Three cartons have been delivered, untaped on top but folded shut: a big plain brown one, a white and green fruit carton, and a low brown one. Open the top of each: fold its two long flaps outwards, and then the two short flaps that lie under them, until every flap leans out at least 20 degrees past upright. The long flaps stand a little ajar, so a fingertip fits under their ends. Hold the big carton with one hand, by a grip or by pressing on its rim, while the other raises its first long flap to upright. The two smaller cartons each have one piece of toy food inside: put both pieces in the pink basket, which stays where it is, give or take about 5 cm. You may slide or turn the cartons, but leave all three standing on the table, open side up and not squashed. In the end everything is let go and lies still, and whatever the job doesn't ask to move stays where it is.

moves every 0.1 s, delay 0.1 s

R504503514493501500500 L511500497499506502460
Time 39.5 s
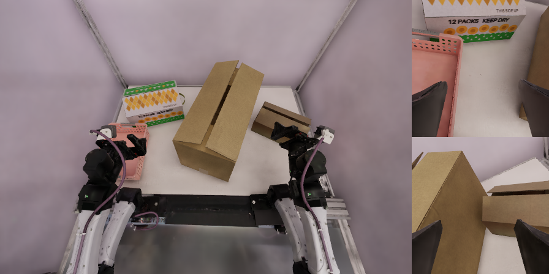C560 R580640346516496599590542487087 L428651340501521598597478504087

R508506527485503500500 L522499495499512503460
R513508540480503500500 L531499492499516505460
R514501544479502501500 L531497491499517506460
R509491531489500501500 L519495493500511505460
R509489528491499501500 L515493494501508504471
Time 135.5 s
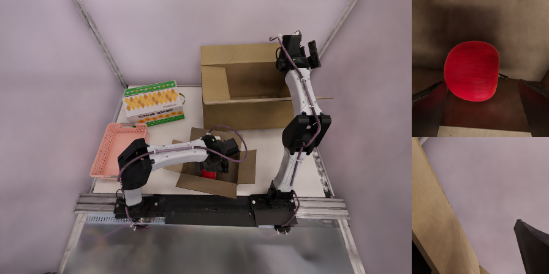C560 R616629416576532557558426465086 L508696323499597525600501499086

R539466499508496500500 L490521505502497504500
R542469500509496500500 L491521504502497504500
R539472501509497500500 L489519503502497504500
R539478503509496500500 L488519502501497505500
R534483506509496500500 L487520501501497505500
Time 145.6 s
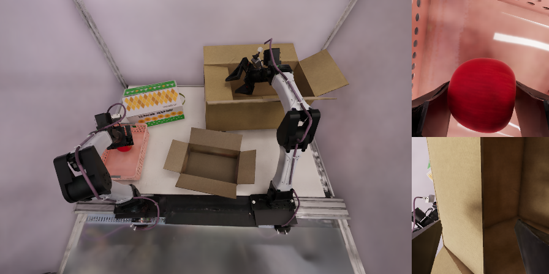C560 R533650413427551545557582501087 L394701361481585549596505527067

R494492490502496504500 L498508506502501502490
R496491491503497503500 L499507506502501502490
R497492492503497502500 L498507505
R497492492503497502500 L498507505
R498490491503497502500 L498506505
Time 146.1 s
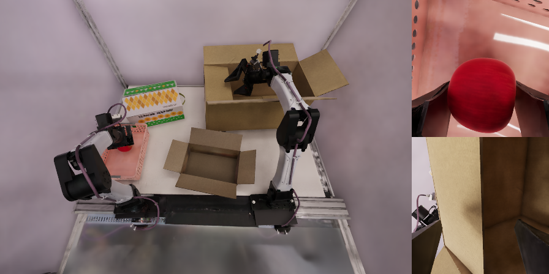C560 R532651413425549544555584500087 L394702362481585550596505527067

R498490492503497501500 L498503505
R498491494503498501500 L498499505
R499493497503498500500 L499500502
R500498499
R500503500
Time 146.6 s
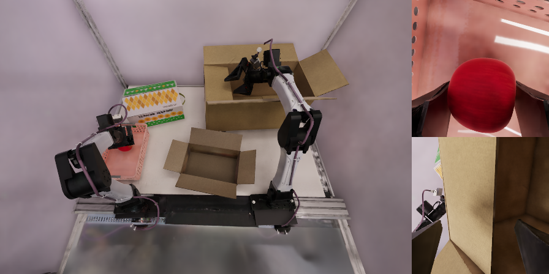C560 R531647410423547544553585504087 L393703363481584551596506526067

R501504501
R501504501
R501504501
R501504501
R501504501
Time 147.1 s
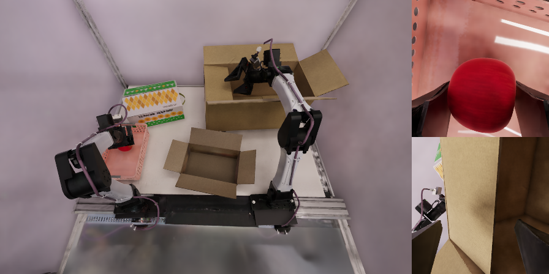C560 R531647410423546543554584506087 L393703363481583552596506526067

R501504501
R501503501
R500503501
R500503501
R500503502
R500502502
R500502502
R500502502
R500501502
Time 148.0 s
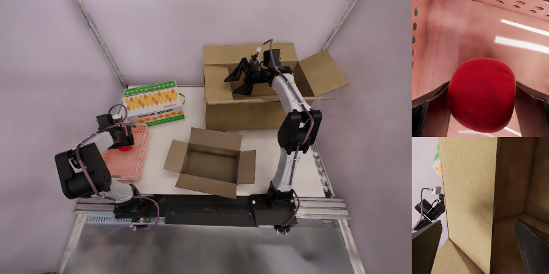C560 R531648410423547543554584505087 L393703363481583552596506526067

hold
hold
R501498501
hold
hold
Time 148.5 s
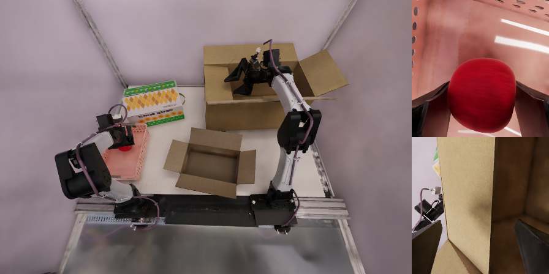C560 R531648410423547543554584504087 L393703363481584551596506526067

hold
R494497500500501501500 L501500500500500500521
R487495500 L501500500500500500521
R480495500501501502500 L501500500500500500518
R475495500502501503500
R475492500504501504500 L501493497
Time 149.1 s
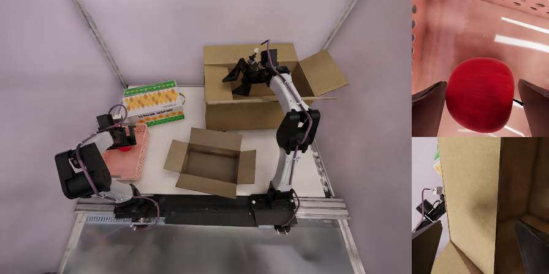C560 R528648410422547542553585504087 L394704363481584551596506526087

R479493500504502504500 L502486493501500499500
R488485499504503504500 L504480489
R494473498505504505500 L504474488
R498460498507504505500 L504466489503500499500
R498452496507504505500 L504461489503500499500
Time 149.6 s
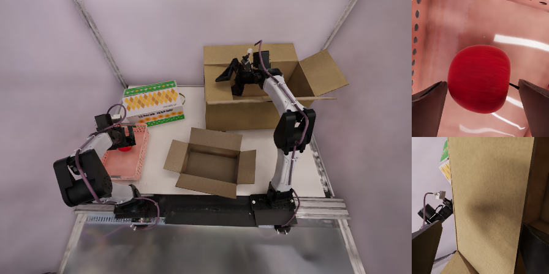C560 R521648410421544543550586504087 L395699359481584551596506526087

R492439495509504506500 L504456490505501498500
R485427494510504507500 L503451494507502497500
R475427490510503507500 L501454502511503496500
R469432487509503507500 L502461509512504494500
R470445487507503507500 L502468513513505494500
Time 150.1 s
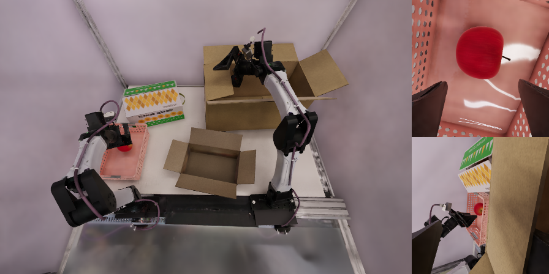C560 R516631411420536549545589509087 L396686355482582555596503526087

R467457489505504506500 L502470519514506494500
R465463491505504506500 L502467523516506494500
R463465493506504506500 L501464526518506495500
R458472495507503506500 L499463530519507495500
R457481498506504506500 L498463533521507496500
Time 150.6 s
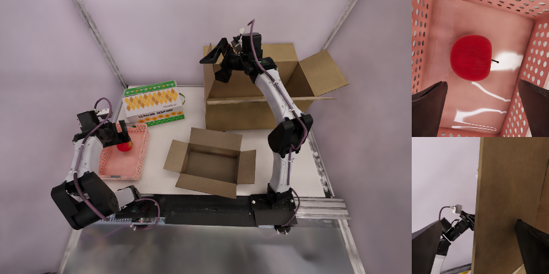C560 R501621407419531550542590511087 L397682358492578562597492523087

R460489503505504505500 L497464534521507496500
R460501506504504504500 L496465538522508496500
R461509508504504504500 L495465541523508495500
R473507508504505503500 L495469536520507496500
R476512508504504503500 L495469537520508495500
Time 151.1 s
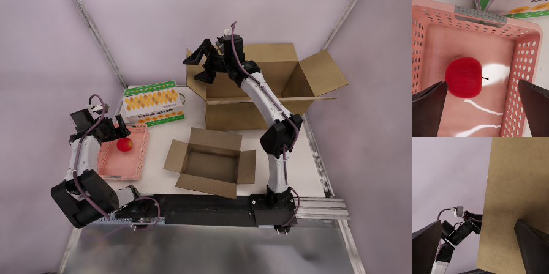C560 R485620404418527551539591514087 L397677365501567574597483515087

R477520508502504502500 L495467539522508494500
R486510509503504503500 L494466543524509493500
R497496510503504504500 L494466545525510493500
R517488506503502504500 L495464544525511493500
R532484501503500504500 L496463543525511493500
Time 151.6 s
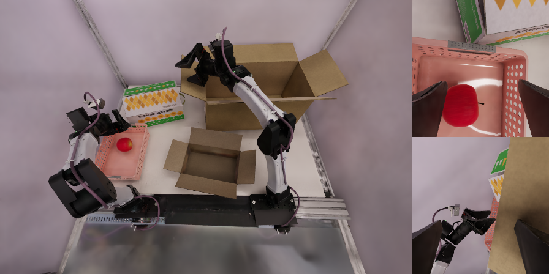C560 R479623404418525552538591516087 L397674374512555583596472505087

R532485500503500504500 L496464535522509495500
R542479496503499504500 L496465531520508496500
R544469490506498506500 L497466528519508497500
R545466484507496506500 L496468528519509496500
R549467482507495506500 L496471528519509496500
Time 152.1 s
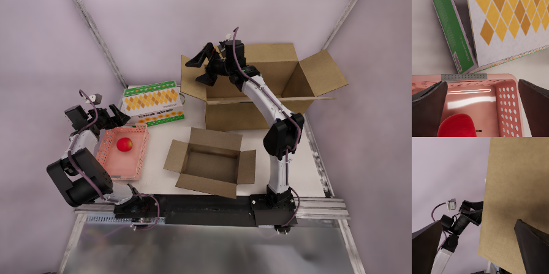C560 R490624406419526552537592512087 L397671383522540589593464493087

R549468483507495506500 L497472527519510495500
R548474483507494505500 L498471526518510496500
R547479481506494505500 L498471525518510496500
R547481479506493504500 L498471524518510496500
R545482478506494504500 L498473522518510496500
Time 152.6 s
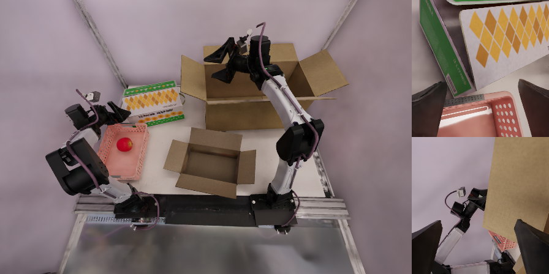C560 R508616402416520550531594515087 L398669390532527591589458481087

R546481477507494504500 L498475520518511496500
R546482476506494504500 L498475519517511497500
R545483476506493504500 L498475517517511497500
R545485476506494504500 L498477514516512497500
R544488475505494504500 L499480511514512496500
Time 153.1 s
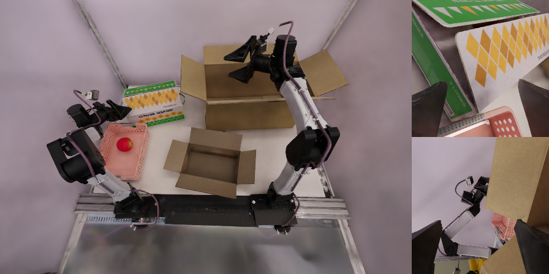C560 R526611398414515548525595517087 L398669396542513590582453468087

R541491474504494503500 L498483508513512496500
R530491478505494503500 L498483505511509498500
R524492479505494502500 L498483503510509499500
R520495480504495502500 L498483502509508500500
R520496481503496502500 L497485503508507500500
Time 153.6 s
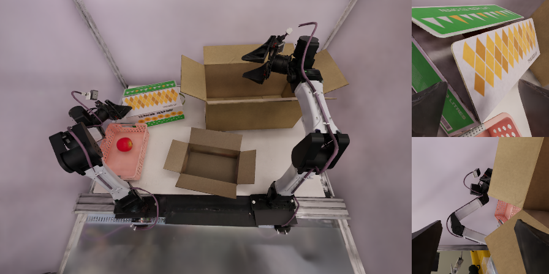C560 R539608394411510545521596519087 L400668399551503586575449457087

R520496483503497501500 L496489502507506500500
R517495484503497501500 L495490502506505500500
R514496485503497501500 L494490502506504500500
R512496486503497501500 L494490502506504501500
R512497486503498501500 L494491502506504501500
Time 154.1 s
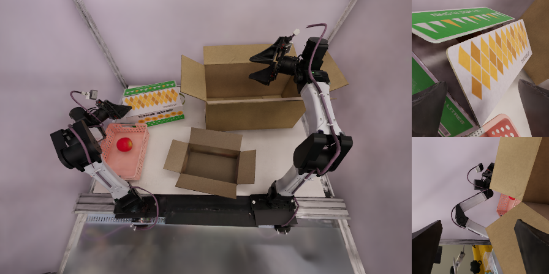C560 R545608391410508544518596520087 L400668399556498583570448451087

R512497486503498501500 L494491502505503501500
R511497487 L494492502505503501500
R508497488 L494492501504502502500
R506498490 L493492501504501502500
R504498491 L494493501503500502500
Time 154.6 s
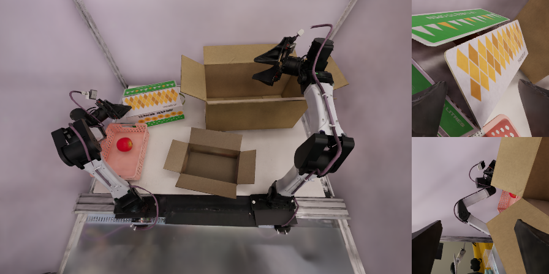C560 R548607390410507542517596521087 L400667399559495581568449448087

R504499491 L496496501
R504499491
R504499492 L500502501
R503498493 L500502501
R502498495
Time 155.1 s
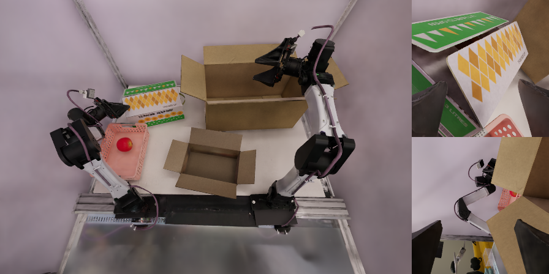C560 R549607388410506542517596522087 L399665399559494580569452446087

R500500498
hold
R500503502
R500502502
R500502502
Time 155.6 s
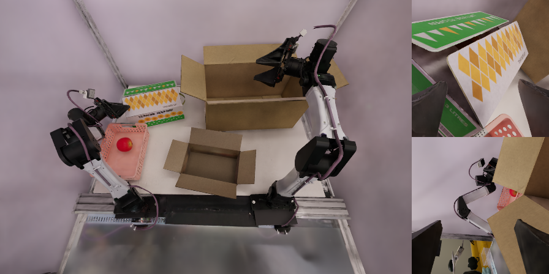C560 R549606387409505542517596524087 L399665399559494580569451446087

R500502502
R500502502
R500502502
R500502502
R500501502
R500502502
R500501502
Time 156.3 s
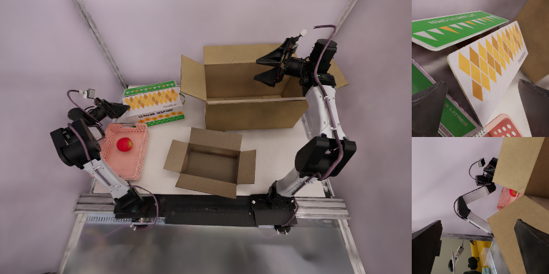C560 R549606387409506542517596524087 L399666399559495580568451446087

R500502502
R500501502
R500501502
R500501502
R500501502
L501504508500498501500
L501508515499496502500
L507508516499497501500
L514508514498499500500
L519504507498502498500
L519500502499505498500
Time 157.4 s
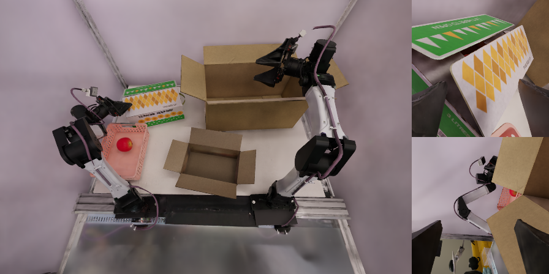C560 R549607388409506542517596523087 L401666403557495582570451448087

L515491493499506497500
L512484486499507496500
L513473474500508497500
L518463464502509498500
L520460454503510499500
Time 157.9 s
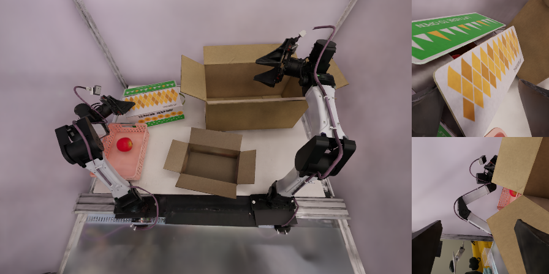C560 R549607388409506542517596522087 L405664402560495580565445447087

L522462447503510500500
L519473454502509501500
L519485452500508501500
L520491450500508502500
L519497454499506502500
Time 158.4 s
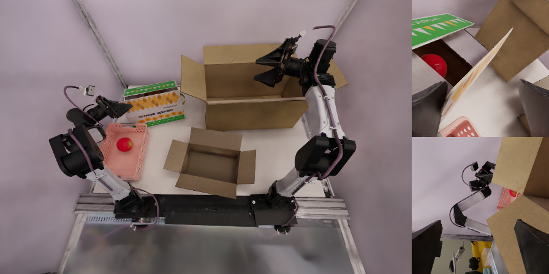C560 R549607388409506542517596523087 L410653389566492575560445441087

L519504454499506502500
L519511454499505503500
L515513463499504502500
L514518465500503503500
L513518468501503505500
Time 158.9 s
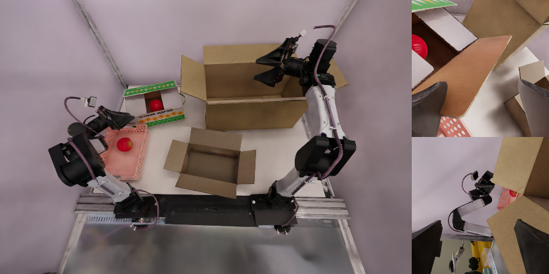C560 R549607388409506542517596523087 L415656375569494572558444440087

L507506480502501505500
L499490495504500505500
L495485513506493509500
L493487525507487513500
L497495529504481516500
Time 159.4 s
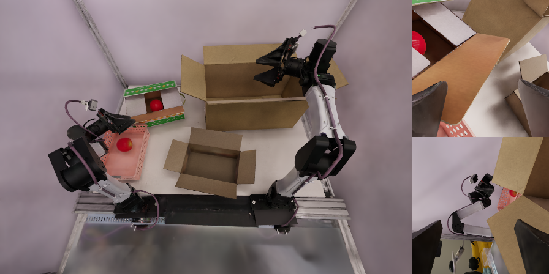C560 R549607388409506542517596523087 L416655373568495574562449440087

L498505532500479518500
L496517532494477518500
L494522530491476519500
L494521526490477521500
L494517522491478523500
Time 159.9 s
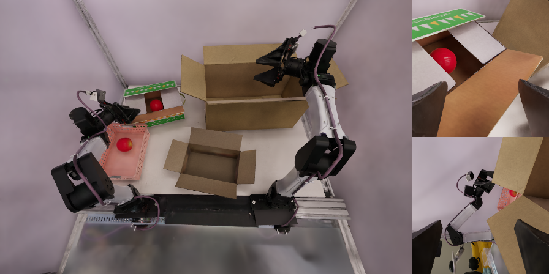C560 R549607388409506542517596523087 L418653384550505586582466454087

L493512519491479524500
L492509517491479525500
L492506516491480525500
L491503515492480525500
L491502513492480525500
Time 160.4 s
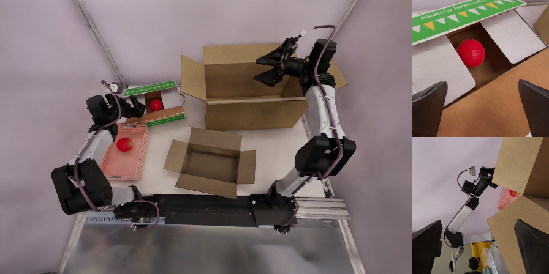C560 R549607388409506542517596523087 L420657392526526593596486477087

L490502513491480525500
L490504513490481524500
L489507513489481524500
L489509511489480524500
L490508509490480524500
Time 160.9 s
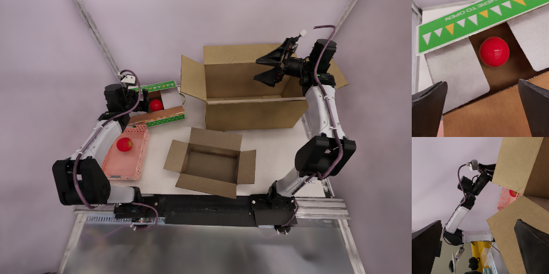C560 R549607388409506542517596523087 L421656398499539592599513495087

L490504509490481524500
L490502508491481524500
L489500505494485518500
L490502502494486517500
L491504500493486517500
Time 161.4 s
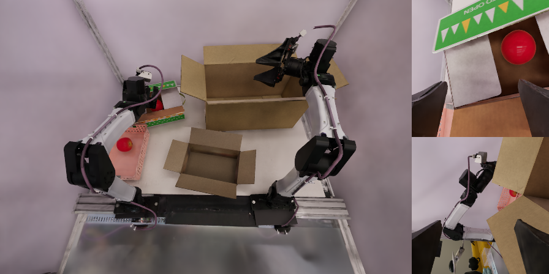C560 R549607388409506542517596523087 L423658402473546585592538509087

L492502503494487515500
L495504504494487517500
L497506502492487518500
L496504501494489516500
L495502500496492511500
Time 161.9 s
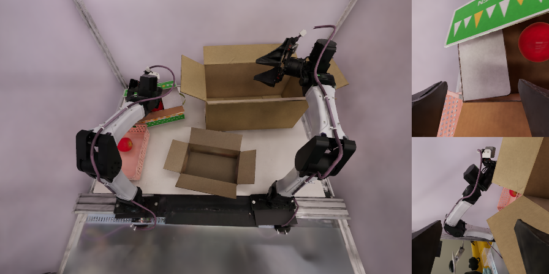C560 R549607388409506542517596523087 L422660404453545576581556517087

L493500497498494507500
L494497497500496504500
L496497499501497502500
L498499500
hold
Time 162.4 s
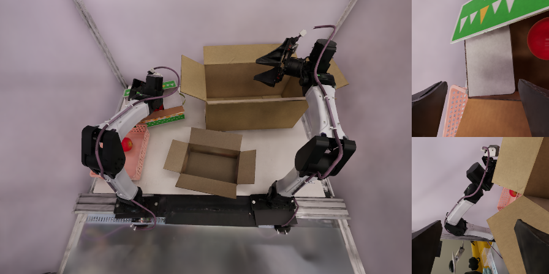C560 R549607388409506542517596523087 L422660403446543572575563519087

hold
hold
L501501502
L501500502
hold
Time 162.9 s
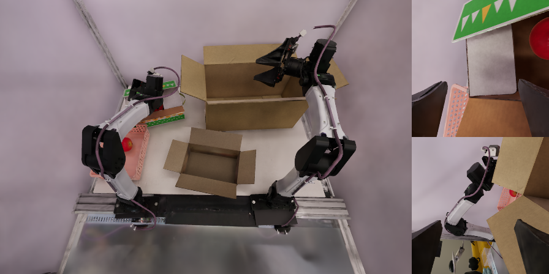C560 R549607388409506542517596523087 L421660403445543572575564519087

hold
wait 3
L497509511498499502500
L495518522496497504500
L493523527495496505500
L490526524494495506500
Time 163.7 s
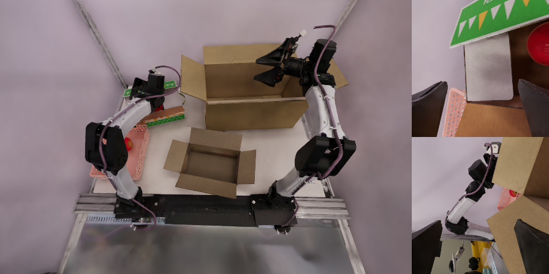C560 R549607388409506542517596523087 L422662407444543571574565519087

L487520517495495506500
L486512516497495505500
L487511514498496505500
L488513512499496504500
L487512513501498504500
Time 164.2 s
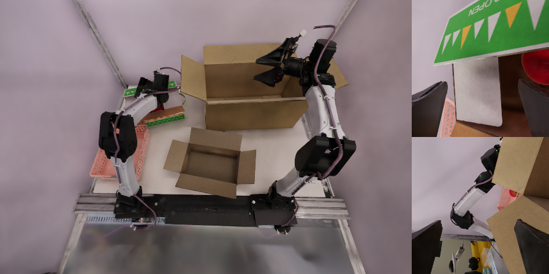C560 R549607388409506542517596523087 L421671416439544566569570517087

L487506516504501504500
L486495520507502503500
L487488521509503503500
L489484518507503502500
L492481516505504501500
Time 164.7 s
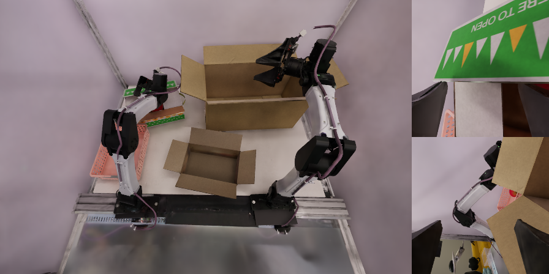C560 R549607388409506542517596523087 L417671421438538569567572520087

L492474522505505500500
L491467529506505500500
L487466538507506500500
L484471543506506500500
L483485545504507501500
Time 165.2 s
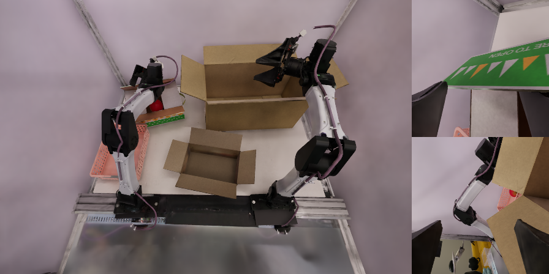C560 R549607388409506542517596523087 L415659431440530574567570525087

L483495547503507501500
L487503537501507501500
L488510537501507501500
L488515537502507500500
L489513534503506500500
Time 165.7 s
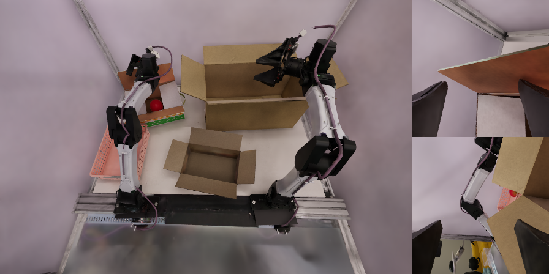C560 R549607388409506542517596523087 L409656447443524578567569527087

L488520533503506500500
L488524530503506500500
L493505522506505500500
L496488514507505499500
L503481493500503498500
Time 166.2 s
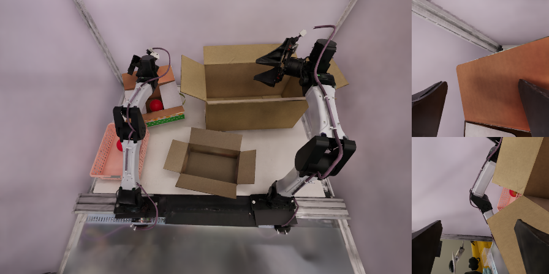C560 R549607388409506542517596523087 L406664457445522581567569527087

L509479478493501497500
L512482463487499497500
L516482451483498496500
L514481453485498496500
L515491452484496496500
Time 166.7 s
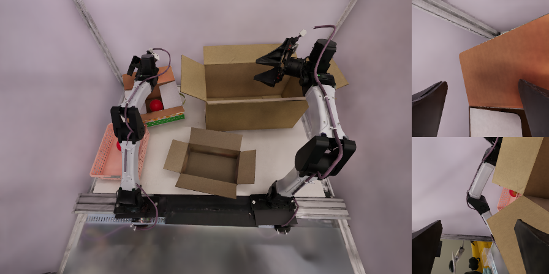C560 R549607388409506542517596523087 L408662450445532578568571519087

L512506451482495496500
L507514456483495497500
L503526458482494498500
L500527463484494498500
L500525465485494498500
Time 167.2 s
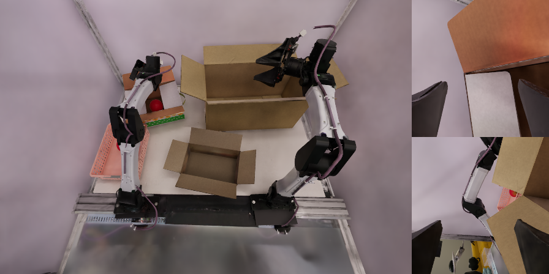C560 R549607388409506542517596523087 L412667439444546569569572508087

L499515472489495498500
L498515476491495499500
L498516479491496500500
L497518481491496500500
L496520482491496500500
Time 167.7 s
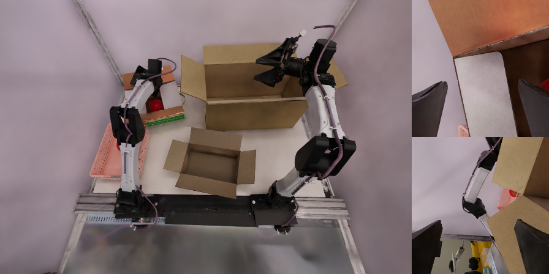C560 R549607388409506542517596523087 L412672433442553561570572504087

L496522483491496500500
L496523485492497500500
L497524485491497501500
L497526486491497501500
L497527486491497501500
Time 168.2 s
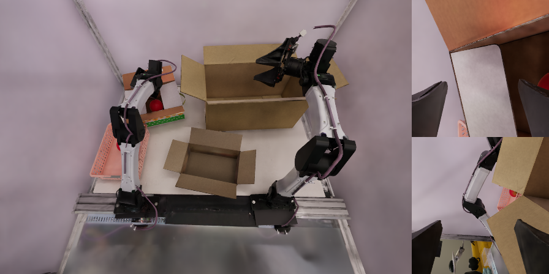C560 R549607388409506542517596523087 L412674432441556558570572502087

L497525486491497501500
L497521487492497500500
L497518487493497500500
L498515488494498500500
L499513490495498500500
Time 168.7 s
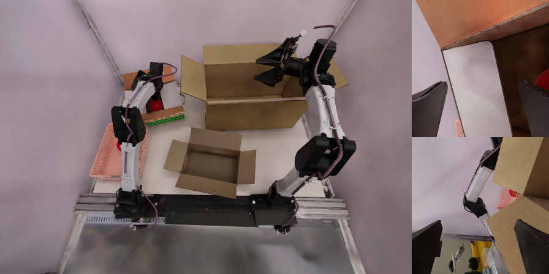C560 R549607388409506542517596523087 L411678430440558555569572500087

L499512490495498501500
L498511491496498501500
L498510492496499501500
L499507495
L500502498
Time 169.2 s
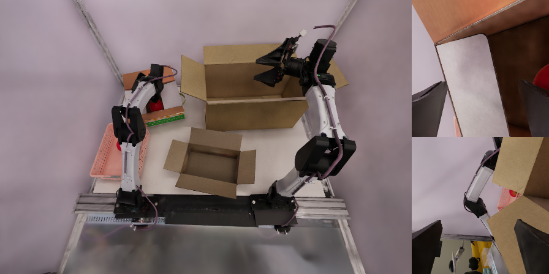C560 R549607388409506542517596523087 L411681428439559552569572499087

L500498501
L500498501
L500498501
L500498501
L500498501
L500498501
L500498501
L500498501
L500498501
L500498501
L500498501
L500498501
L500497501
L500497501
L500497501
L500497501
